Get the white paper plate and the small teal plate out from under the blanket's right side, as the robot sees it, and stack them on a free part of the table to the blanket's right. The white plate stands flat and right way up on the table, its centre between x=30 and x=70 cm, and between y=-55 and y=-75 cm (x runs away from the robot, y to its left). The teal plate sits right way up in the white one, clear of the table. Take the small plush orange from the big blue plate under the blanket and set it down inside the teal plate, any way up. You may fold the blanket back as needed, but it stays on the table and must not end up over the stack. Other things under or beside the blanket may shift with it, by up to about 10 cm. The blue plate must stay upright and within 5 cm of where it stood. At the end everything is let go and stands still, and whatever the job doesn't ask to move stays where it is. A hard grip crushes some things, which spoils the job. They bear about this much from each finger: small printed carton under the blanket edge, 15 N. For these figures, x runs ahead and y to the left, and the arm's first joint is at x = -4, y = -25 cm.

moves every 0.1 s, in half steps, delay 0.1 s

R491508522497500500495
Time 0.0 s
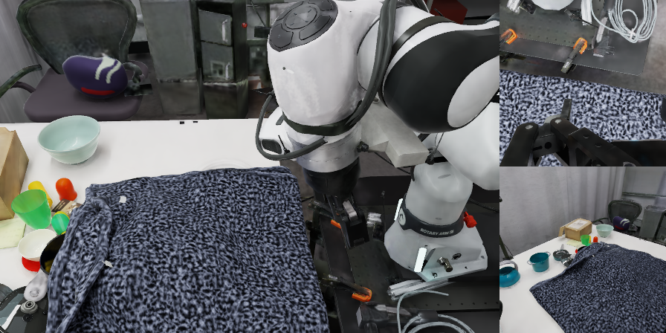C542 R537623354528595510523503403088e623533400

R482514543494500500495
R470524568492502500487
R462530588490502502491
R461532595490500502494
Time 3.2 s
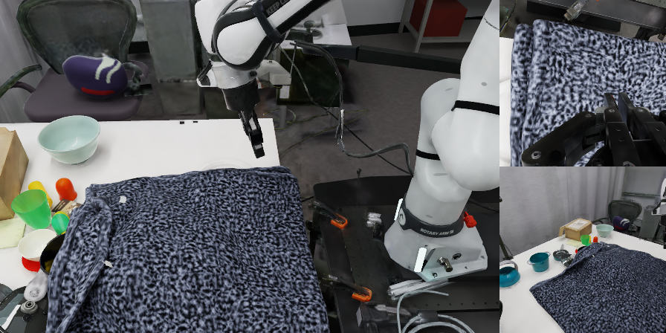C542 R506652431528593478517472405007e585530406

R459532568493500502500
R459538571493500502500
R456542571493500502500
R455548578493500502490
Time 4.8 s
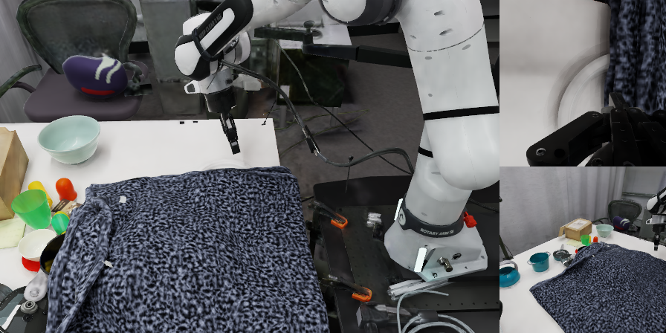C542 R492678464527591468516463409000e547548419

R484508515
R485508513
R485508513494500500500
R488510513494500500500
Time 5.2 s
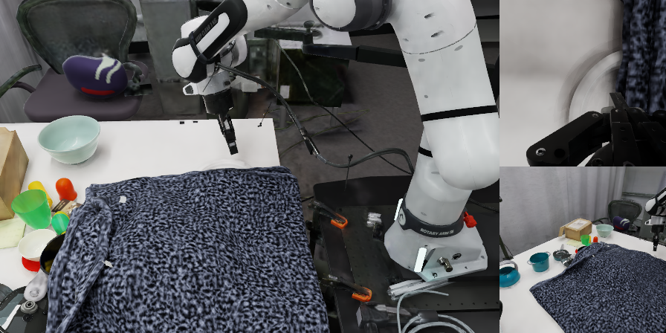C542 R490680466527591468516463409000e545551420

R486510515494500500500
R489508512493500502500
R489502509493500502500
R490498505494500500500
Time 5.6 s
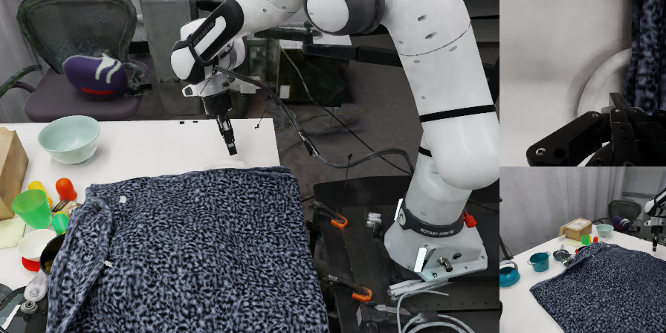C542 R490682468527591468516463409000e543553421

R492494503
R492494500
R493494499
R494496500
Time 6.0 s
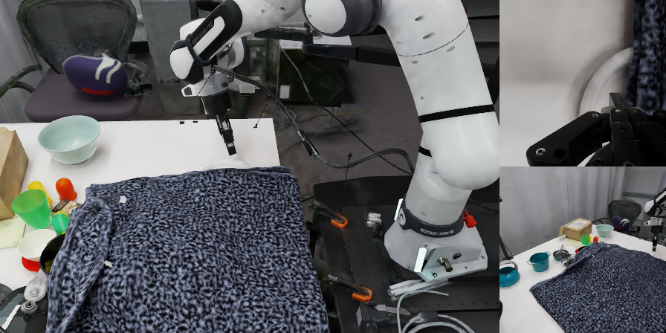C542 R489682468527590467516461409000e543553422

hold
hold
hold
hold
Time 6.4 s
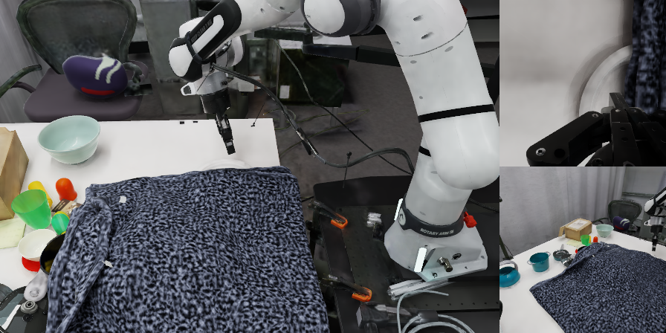C542 R489681469527590465516460410000e542554423

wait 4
R496502502
R492504503
R489506506
R487510505
R487514505
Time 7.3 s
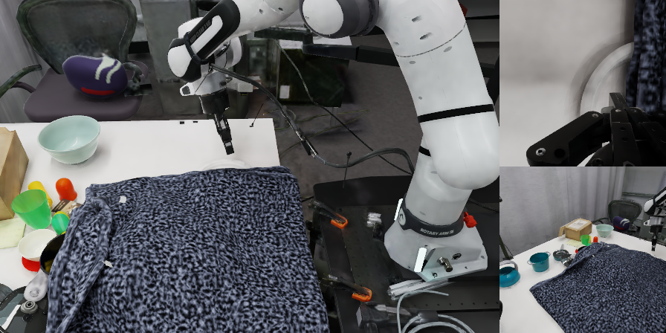C542 R487682469527590466516461410000e542555423

R489512503
R490514502
R492516500
R493514499
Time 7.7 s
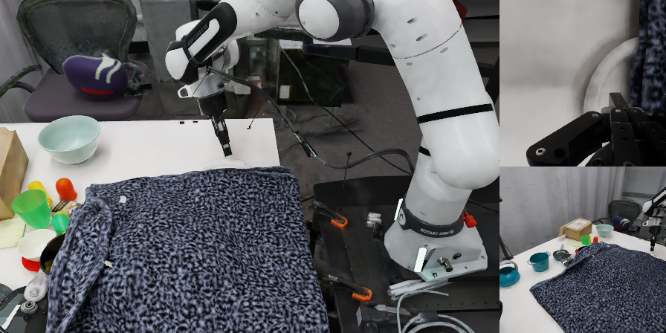C542 R486684469527590465516460410000e540556423

R494516497
R496518496
R496516496
R496518496
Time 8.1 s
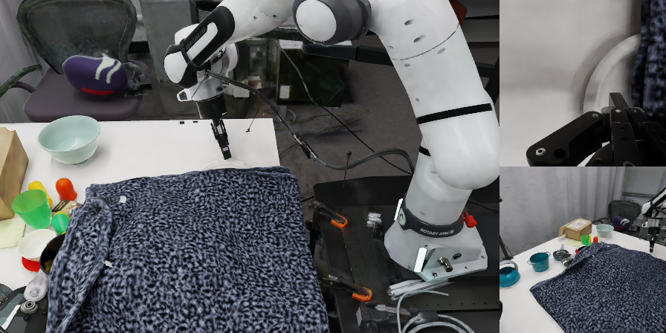C542 R486686467528589465516459410000e539557423

R494520497
R496518499
R496520499
R494522497
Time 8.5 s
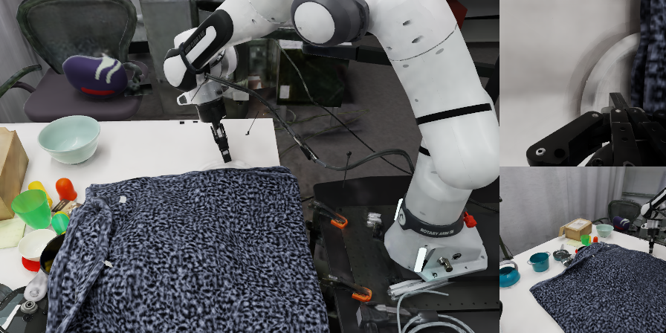C542 R486688466528589464516458411000e539558423

R494522500
R496522499
R497524497
R497522497
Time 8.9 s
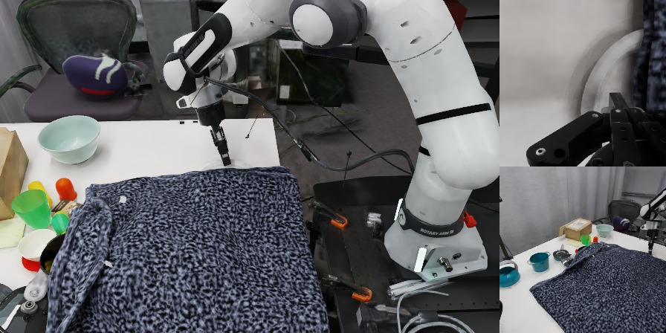C542 R486690465528589464516458411000e538559424

R497522494
R497522494
R498522496
R500522494
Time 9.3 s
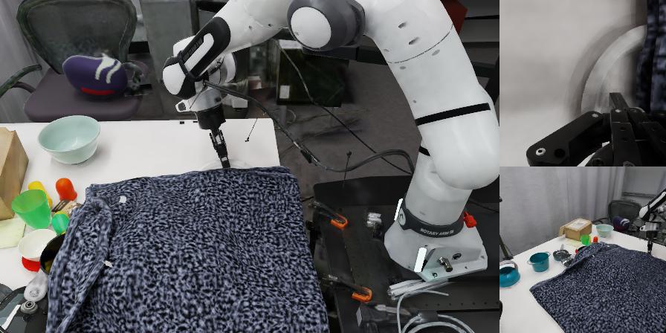C542 R485692464528589464516458411000e537560424

R501524493504502504500
R503522494504502504500
R504522493
R504522493
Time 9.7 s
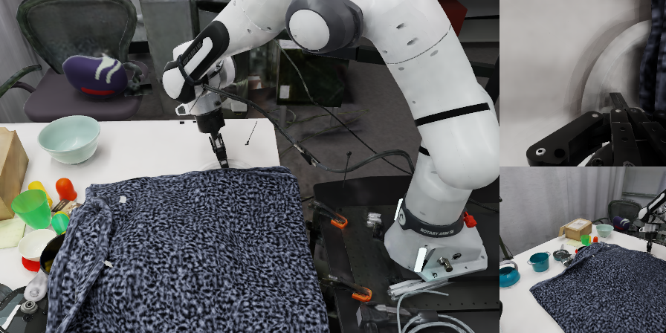C542 R485694463528589463516458411000e537561424

R503526491
R504524493
R500500500500500500500
hold
hold
hold
R500504500
R500508500
R501510501
R501514501
R501518501
R501520501
R501520501
R500500500
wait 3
R506496517506500500500
R511492535513498501500
R518492557521498503500
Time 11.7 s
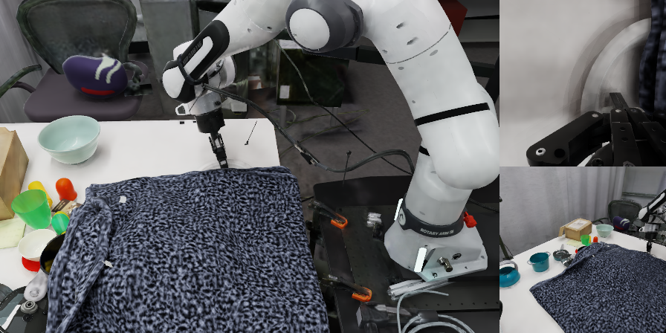C542 R484693464527589463516458411000e537561424

R523494578530496503500
R527494585535496503500
R534496584538496503500
R536496579540498504500
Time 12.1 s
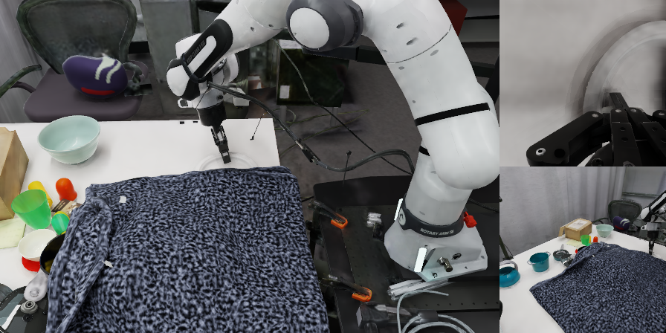C542 R486693474526593473519468407000e537560424

R538498576540498504500
R538498576540498504500
R540498578541498503500
R541496579541498503500
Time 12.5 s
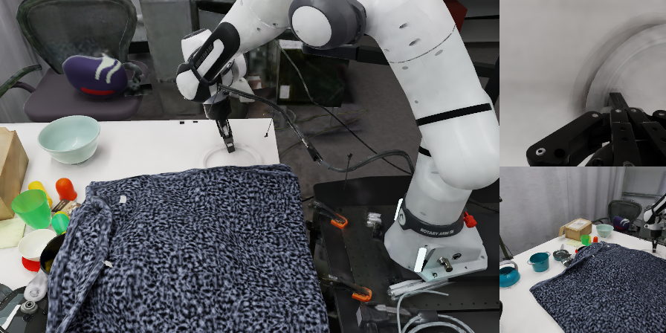C542 R489693488525597492521486403000e538558423

R541498573540498504500
R534496551530498503500
R531496543527500503500
R527494536524500503500
